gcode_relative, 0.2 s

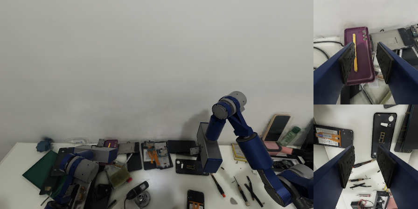R 420 -183 157, 0 0 -100, 100 -7 0, 34. L 534 240 89, 64 -8 -76, -12 -99 1, 33. Base. Camera 116 1 748, 75 0 -66, 0 -100 0

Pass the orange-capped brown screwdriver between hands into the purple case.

T1 G91 G1 X0.0 Y0.0 Z0.0 A0.0 B0.0 C0.0 S33.7
T2 G91 G1 X-0.3 Y0.2 Z-0.3 A0.0 B0.0 C0.0 S33.7
